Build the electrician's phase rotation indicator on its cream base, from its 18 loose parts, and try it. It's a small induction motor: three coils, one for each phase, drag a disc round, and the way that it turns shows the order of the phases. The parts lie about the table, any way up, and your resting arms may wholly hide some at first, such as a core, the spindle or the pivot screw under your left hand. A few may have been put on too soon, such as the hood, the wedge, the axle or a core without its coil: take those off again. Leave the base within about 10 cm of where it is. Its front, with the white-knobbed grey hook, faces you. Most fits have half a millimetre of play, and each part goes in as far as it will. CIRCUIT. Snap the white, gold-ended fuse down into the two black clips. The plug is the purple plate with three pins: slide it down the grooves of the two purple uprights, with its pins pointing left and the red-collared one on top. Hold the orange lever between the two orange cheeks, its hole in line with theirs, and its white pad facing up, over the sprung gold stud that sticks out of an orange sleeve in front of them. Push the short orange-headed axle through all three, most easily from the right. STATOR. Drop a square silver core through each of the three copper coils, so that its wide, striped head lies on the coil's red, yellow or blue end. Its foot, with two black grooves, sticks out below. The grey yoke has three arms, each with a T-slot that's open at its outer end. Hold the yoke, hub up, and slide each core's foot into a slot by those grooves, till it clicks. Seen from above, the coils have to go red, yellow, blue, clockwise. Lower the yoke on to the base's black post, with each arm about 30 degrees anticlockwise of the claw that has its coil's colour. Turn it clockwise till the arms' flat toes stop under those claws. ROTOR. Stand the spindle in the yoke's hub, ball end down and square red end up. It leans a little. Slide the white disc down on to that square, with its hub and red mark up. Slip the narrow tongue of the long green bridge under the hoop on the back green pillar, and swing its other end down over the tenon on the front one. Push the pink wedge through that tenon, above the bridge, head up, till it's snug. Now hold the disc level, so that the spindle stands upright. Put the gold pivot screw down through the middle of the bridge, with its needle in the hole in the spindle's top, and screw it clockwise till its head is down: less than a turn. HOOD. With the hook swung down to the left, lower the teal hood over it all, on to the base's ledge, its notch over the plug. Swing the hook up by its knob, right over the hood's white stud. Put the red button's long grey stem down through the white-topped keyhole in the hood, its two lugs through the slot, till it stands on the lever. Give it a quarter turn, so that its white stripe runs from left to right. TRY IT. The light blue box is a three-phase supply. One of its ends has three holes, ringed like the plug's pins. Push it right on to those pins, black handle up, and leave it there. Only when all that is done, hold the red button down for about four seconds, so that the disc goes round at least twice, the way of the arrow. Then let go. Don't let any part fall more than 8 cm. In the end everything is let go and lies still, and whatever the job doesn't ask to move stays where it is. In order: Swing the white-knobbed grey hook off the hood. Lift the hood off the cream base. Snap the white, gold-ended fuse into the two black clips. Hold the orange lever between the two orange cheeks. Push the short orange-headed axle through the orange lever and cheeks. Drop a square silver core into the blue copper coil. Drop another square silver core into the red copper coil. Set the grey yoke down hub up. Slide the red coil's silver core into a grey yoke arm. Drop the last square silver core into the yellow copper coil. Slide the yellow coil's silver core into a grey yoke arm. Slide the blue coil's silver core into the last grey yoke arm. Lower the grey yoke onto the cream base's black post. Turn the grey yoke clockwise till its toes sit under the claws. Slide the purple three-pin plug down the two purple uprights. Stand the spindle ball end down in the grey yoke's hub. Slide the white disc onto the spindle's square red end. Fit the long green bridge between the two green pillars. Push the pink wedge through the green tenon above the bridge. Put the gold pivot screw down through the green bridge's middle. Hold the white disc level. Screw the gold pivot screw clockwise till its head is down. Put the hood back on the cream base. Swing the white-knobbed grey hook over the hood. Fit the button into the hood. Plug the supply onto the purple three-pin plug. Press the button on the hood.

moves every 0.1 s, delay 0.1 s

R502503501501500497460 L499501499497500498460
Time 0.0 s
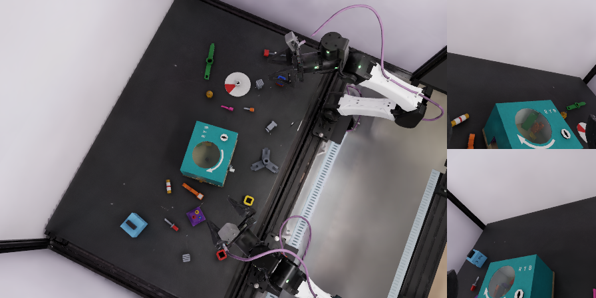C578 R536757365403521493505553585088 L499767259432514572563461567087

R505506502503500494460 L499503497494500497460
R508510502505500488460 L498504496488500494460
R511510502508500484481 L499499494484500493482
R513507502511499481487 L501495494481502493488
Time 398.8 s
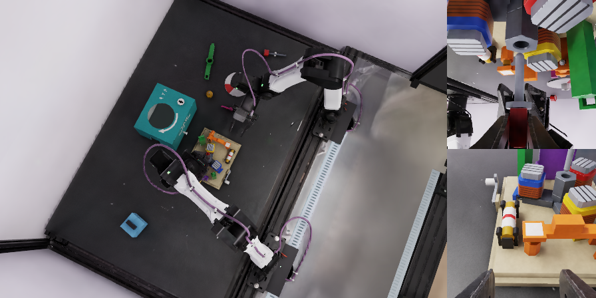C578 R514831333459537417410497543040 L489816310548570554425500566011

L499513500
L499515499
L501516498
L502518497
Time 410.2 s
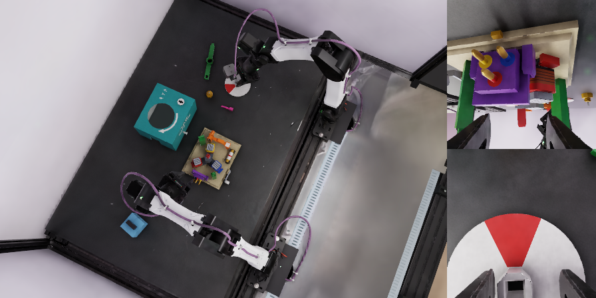C578 R515840390452586483461497592040 L472823291547570553425499567035

R509509496498500497500
R506506497
R502502499
hold
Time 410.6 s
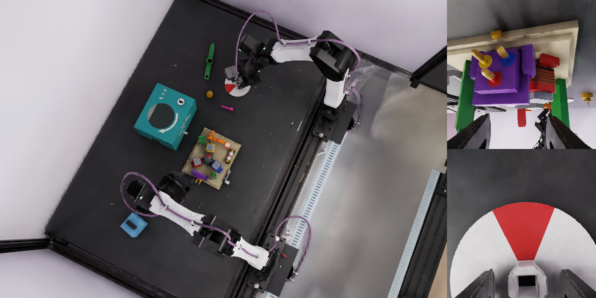C578 R517843389454587481461499592040 L472823291547570553425499567035

hold
R500500500500500500460
R500499500500500500460
R500500500500500500478
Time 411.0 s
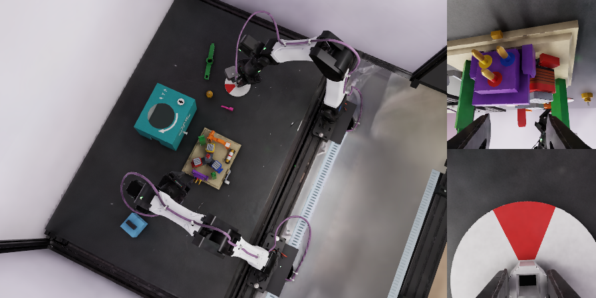C578 R517843389454587481461500592022 L472823291547570553425499567035

R500500500500500500479
R500499500500500500479
R500499500500500500479
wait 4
R501491500
R501482500
R501468500
R501454500
R498438501
R495426502502499504490
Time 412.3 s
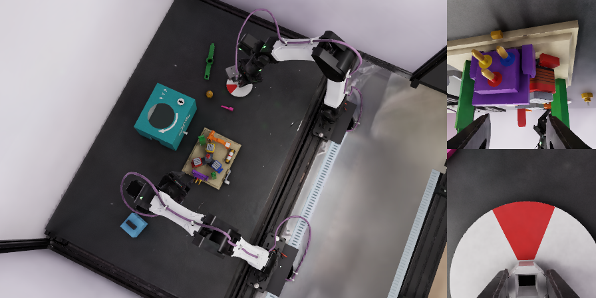C578 R518837388457588480461503592022 L472823291547570553425499567035

R493430492502497504490
R494439481501495502490
R492457466500493500490
R489468457500492500490
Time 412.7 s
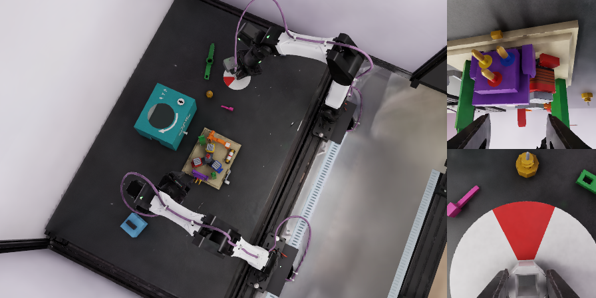C578 R515821385456587479458500591022 L472823291547570553425499567035

R487472456500493501490
R485475458501494502490
R481474461502495504490
R479475461502495505490
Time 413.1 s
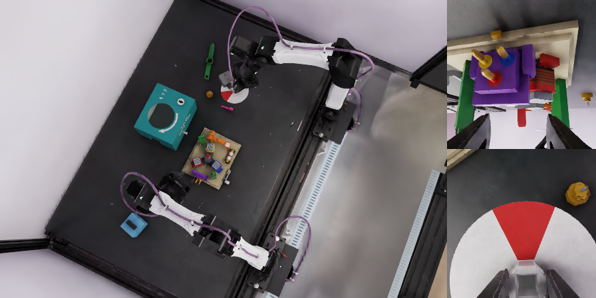C578 R512819372461588474450504586022 L472823291547570553425499567035

R483477473502497505490
R482479474502496505490
R480481472501496505490
R477483464501494505490
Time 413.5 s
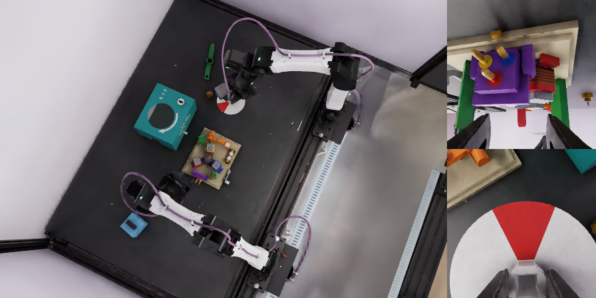C578 R508817360462588472444502583022 L472823291547570553425499567035

R481487470501495504490
R481490471501496503490
R479490471501496504490
R474487464501495504490
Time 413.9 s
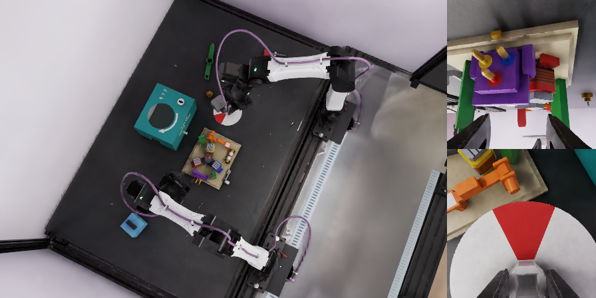C578 R505816349465588469438503578022 L472823291547570553425499567035

R478487470501495505490
R478487470500495505490
R478488471500496504490
R477487471500496505490
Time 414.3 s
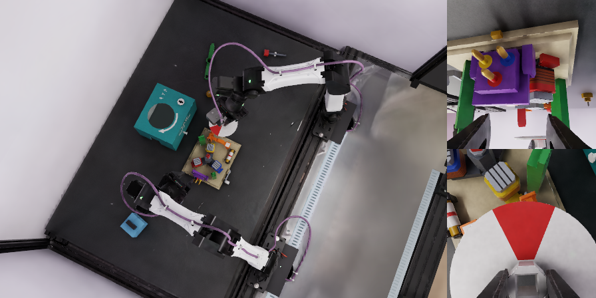C578 R501816339467588467433502574022 L472823291547570553425499567035

R477488463500495504490
R479489460500495504490
R478487466500496504490
R479488465500496504490
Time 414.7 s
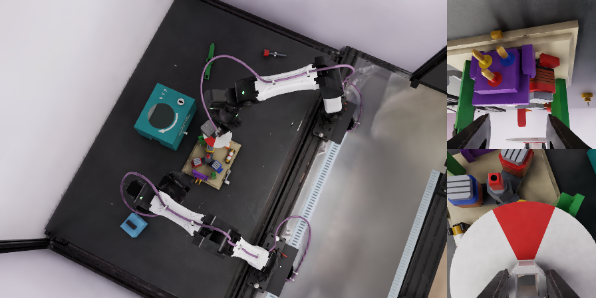C578 R497816328468588464428502569022 L472823291547570553425499567035

R481488468500497503490
R481489470500498503490
R486489478500499503490
R488492482500499503490
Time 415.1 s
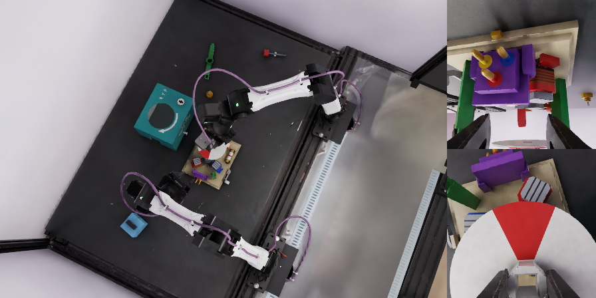C578 R492816317470588463424502565022 L472823291547570553425499567035

R489493486
R487492485500500503490
R488492486500500503490
R490493490500500503490
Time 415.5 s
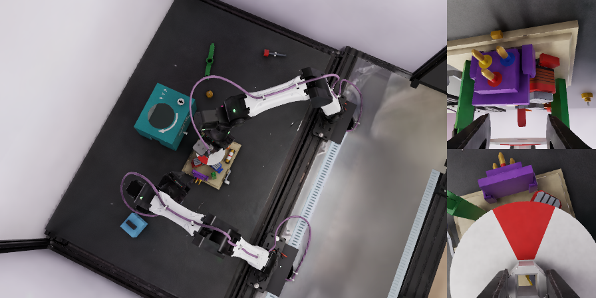C578 R491817314471588463424502565022 L472823291547570553425499567035

R492495495500500504490
R492497497500501504490
R492499497500501504490
R492502497500501504490
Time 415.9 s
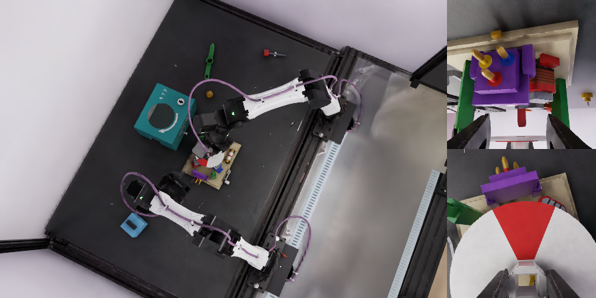C578 R490818312471588463423502564022 L472823291547570553425499567035

R493503497500500504490
R494502497500500503490
R494500497500500503490
R493498497500500504490
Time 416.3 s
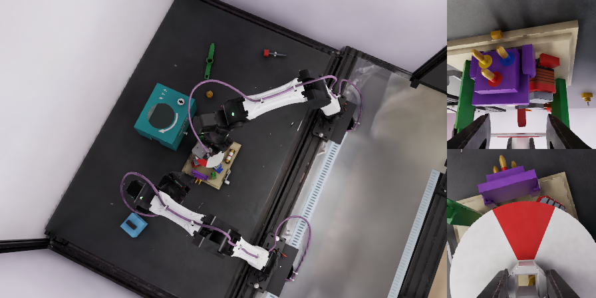C578 R490819312471588463424502565022 L472823291547570553425499567035

R493497497500500504490
R494497497500500504490
R495498497
R497499498
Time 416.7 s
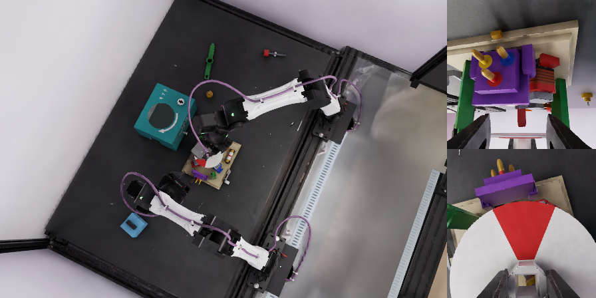C578 R489819312469588463424500565022 L472823291547570553425499567035

R498499499
hold
hold
hold
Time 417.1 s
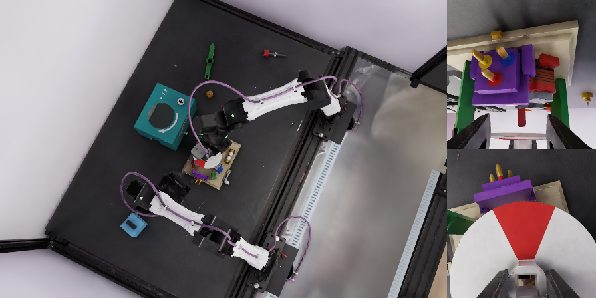C578 R488819312468587463424499564022 L472823291547570553425499567035

hold
R501501500
R502502500500500498490
R502503499
R501504499
R501505500
R501505500
R501505500
R501505500
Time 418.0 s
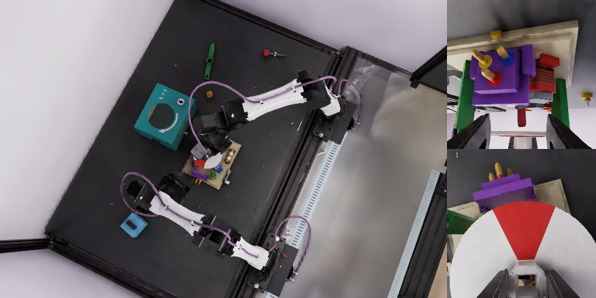C578 R489820312468587463424500565022 L472823291547570553425499567035

R501507500
R501507499
R500507499
R500507499
R499507499
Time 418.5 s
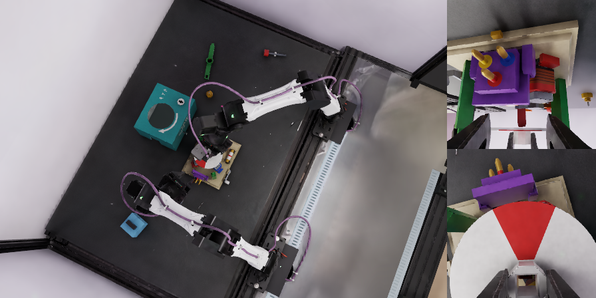C578 R489821312469588463424500565022 L472823291547570553425499567035

R499508498
R499509497
R499510497
R500511497
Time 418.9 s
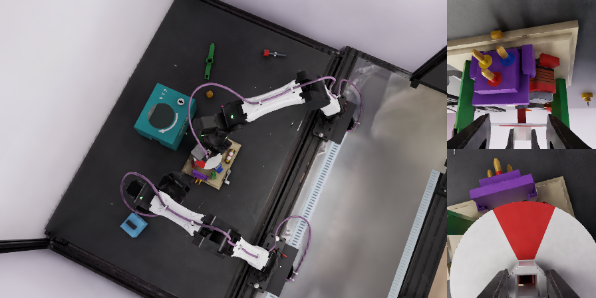C578 R489823311468587463424500565022 L472823291547570553425499567035

R499510497
R499509498
R499508498
R500508499
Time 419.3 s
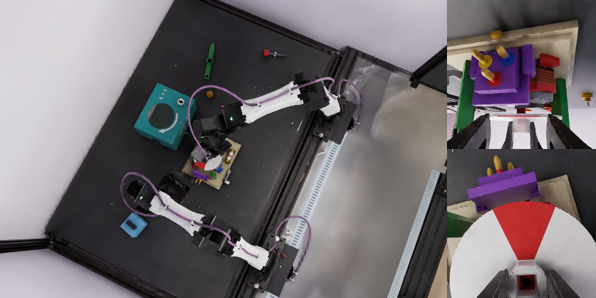C578 R488824311469587463424500565022 L472823291547570553425499567035

R500507499
R500506499
R500505499
R500504499
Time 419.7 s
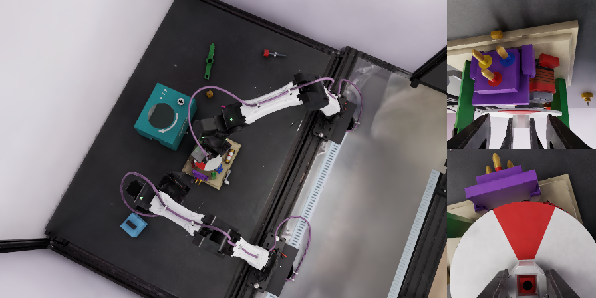C578 R488826311469587463424500565022 L472823291547570553425499567035

R500503499
R500503499
hold
hold
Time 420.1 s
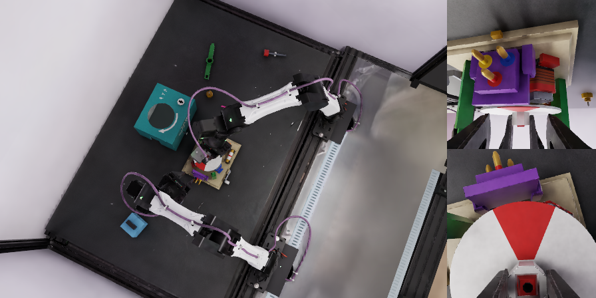C578 R488826310469588463424500564022 L472823291547570553425499567035

hold
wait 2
R500499500500500500520
R501500500500500500520
R503492504500501500518
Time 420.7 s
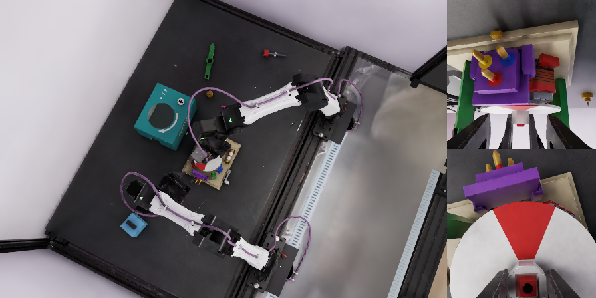C578 R488827310469588463424500564031 L472823291547570553425499567035

R505484508
R507474510
R509464512
R507459512500503500500
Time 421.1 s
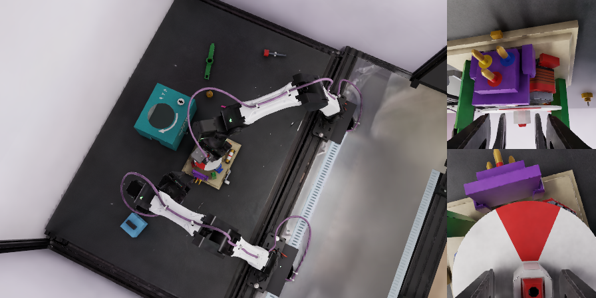C578 R490827311472589464424502565040 L472823291547570553425499567035

R503454512500504501500
R500457520500510501500
R501464529501514499500
R502471538502520496500
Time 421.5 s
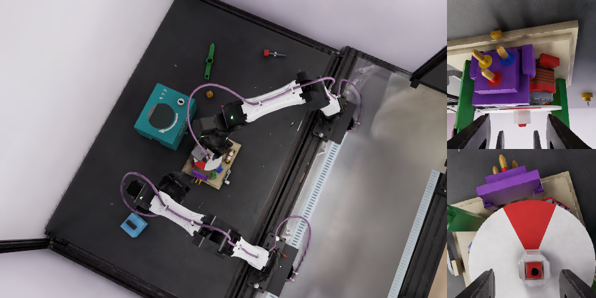C578 R490821312471589465426502567040 L472823291547570553425499567035

R501473543503523495500
R500473543503525496500
R501475542503526496500
R502477542503528496500
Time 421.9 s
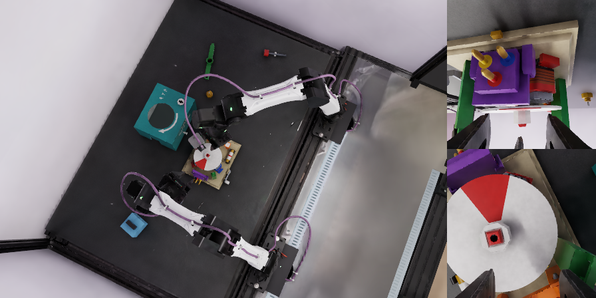C578 R490820322471592474442505582040 L472823291547570553425499567035

R502476542504529496500
R501476542504530497500
R501477542504530497500
R502480542505531497500
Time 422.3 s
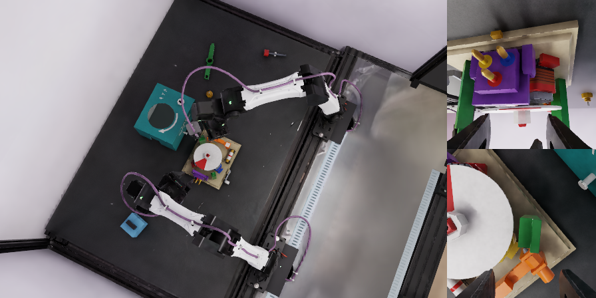C578 R489818332470594484465505594040 L472823291547570553425499567035

R503482543505531497500
R503485542505531497500
R503488542506531497500
R503491542506532497500
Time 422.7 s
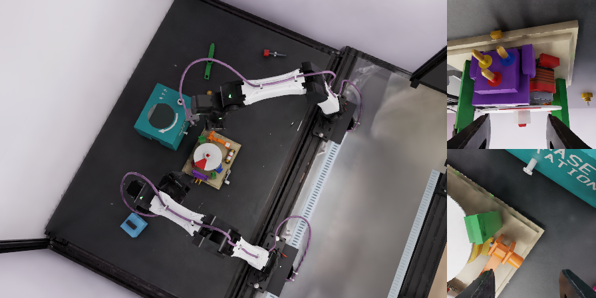C578 R489815340470595496491502600040 L472823291547570553425499567035

R503493542506532497500
R504497542506532496500
R505498543507532496500
R505497543508532497500
